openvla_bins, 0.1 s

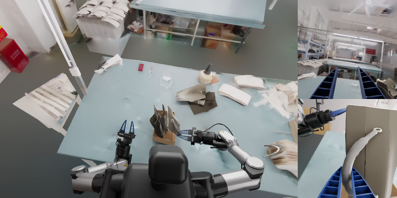R 216 250 1151, -95 -8 31, 20 -90 37, 16. L -137 161 1115, 19 -98 11, 95 15 -29, 40. Camera 1387, 1 -56 -83

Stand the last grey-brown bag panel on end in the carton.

126 126 128 126 119 129 0 128 128 128 128 128 128 101
